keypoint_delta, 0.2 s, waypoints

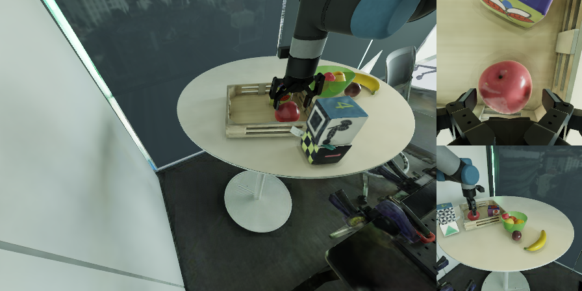R 208 308 454, 0 100 0, 100 0 0, 85. Camera 379, -7 72 70, 100 9 0

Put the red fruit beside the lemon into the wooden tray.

R528430521500502508508498488
